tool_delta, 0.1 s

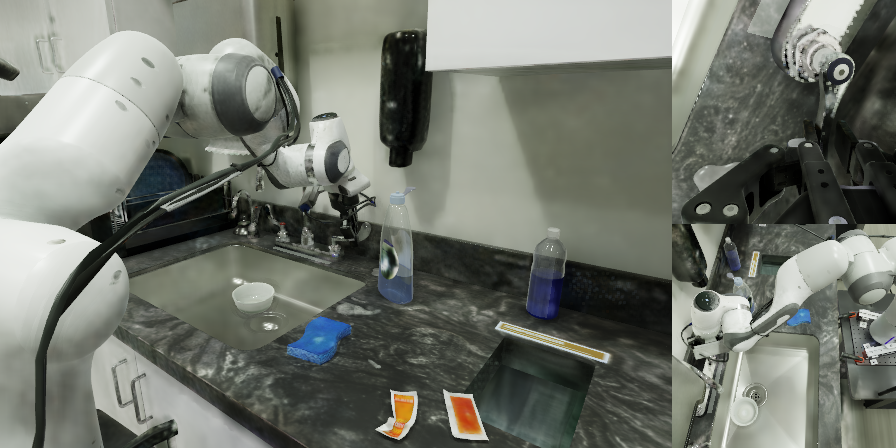R 44 366 1078, 20 95 24, 17 -27 95, 21. Camera 422, 0 28 96, 100 1 0

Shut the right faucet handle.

R501504496498500501501
